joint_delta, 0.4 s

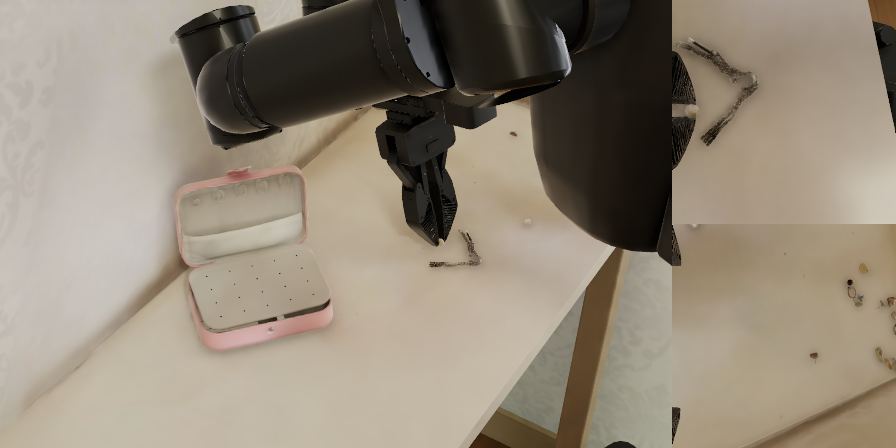R joints 36 -8 -4 -158 -5 83 7, 263 -229 92, 53 9 -84, 15 -99 -1, 92. L joints -60 27 -92 -86 -17 -20 -78, 289 26 27, -34 -4 -94, -14 99 0, 7. Camera -561 733 964, 64 -42 -64, -55 -84 0

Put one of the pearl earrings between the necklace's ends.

L507491495518493491512496
